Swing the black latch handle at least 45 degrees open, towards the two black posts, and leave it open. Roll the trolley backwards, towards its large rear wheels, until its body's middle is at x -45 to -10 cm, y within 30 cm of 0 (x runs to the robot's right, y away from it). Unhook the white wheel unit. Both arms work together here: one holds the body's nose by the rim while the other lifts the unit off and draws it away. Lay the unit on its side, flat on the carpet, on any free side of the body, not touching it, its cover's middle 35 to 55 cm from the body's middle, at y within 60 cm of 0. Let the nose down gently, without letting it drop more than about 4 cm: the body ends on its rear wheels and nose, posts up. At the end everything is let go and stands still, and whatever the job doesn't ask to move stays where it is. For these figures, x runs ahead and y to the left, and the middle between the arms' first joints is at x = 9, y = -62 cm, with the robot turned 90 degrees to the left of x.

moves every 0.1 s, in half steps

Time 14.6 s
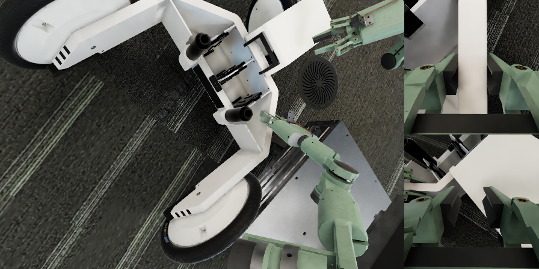C609 R633625316445581480501525597028e721618314 L616659264507591541598501482027e550538207

R419512490516450503500e442476524
R422514492517452505500e443472522
R427516495517456505500e447472520
R435516498519460503500e450472520
R442516502517464502500e454470518
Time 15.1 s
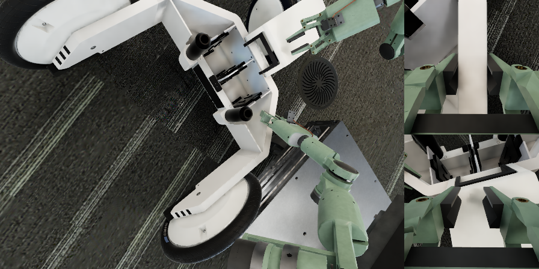C609 R614630315453584472460508591028e708611320 L616659264507591541598501482027e550538207

R454516504514470502500e461472517
R463512505513476501500e471478512
R473510506510482501500e476482509
R483504504504490501500e486490504
R493502502e495496503
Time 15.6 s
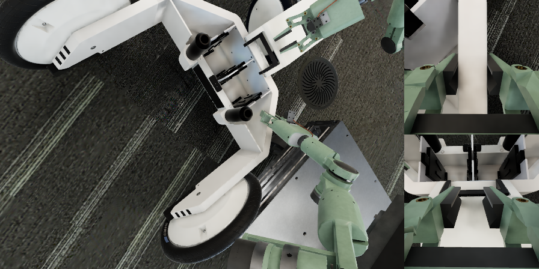C609 R607632316457586471445500583028e702607322 L616659264507591541598501482027e550538207

hold
hold
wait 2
R497512500
R493524499500498500500
R491528498
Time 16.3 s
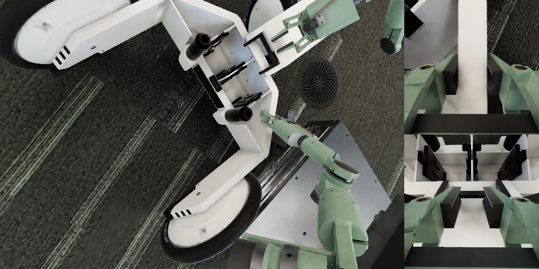C609 R605635316457585471444500583028e701607322 L616659264507591541598501482027e550538207

R493524496
R493520496
R494520495
R495514496
R497508497
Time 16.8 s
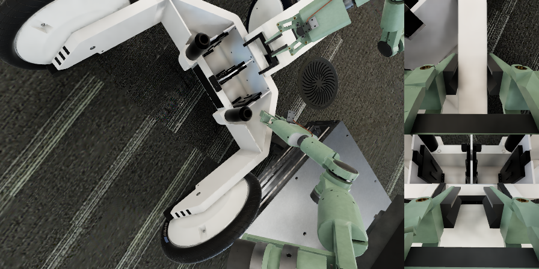C609 R603638315456585470443499582028e701609320 L615659264507591541598501482027e550538207

R498508499
R497508497
R494506495
R491502492
R491500492
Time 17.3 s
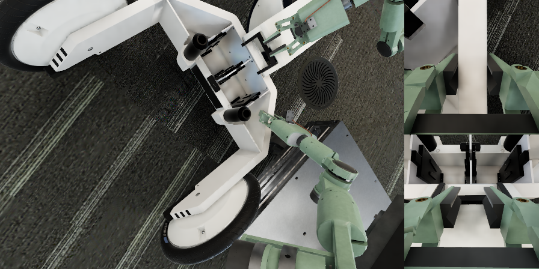C609 R601638315456585472443498582029e700609320 L614659264506591541599501483027e549538207

R489498491
R488494487
R485492484 L506498500
R491496489 L506500500
R485506468502496491500e463494491 L506500500
